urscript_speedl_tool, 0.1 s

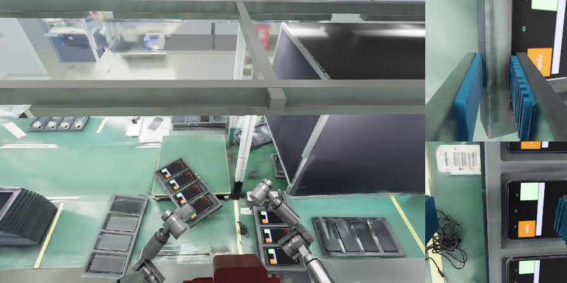R 262 1081 556, 6 99 16, 100 -6 -1, 74. L -113 1098 493, 16 92 36, 75 -35 56, 17. Camera 1220, 1 72 69, 100 -2 0

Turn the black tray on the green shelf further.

speedl(in_tool([0.000, 0.000, 0.000, 0.00, 0.00, 0.00]), a=5) # right
rq_move(0) # right
speedl(in_tool([-0.035, 0.054, 0.012, 0.04, 0.15, -0.30]), a=5) # left
rq_move(255) # left
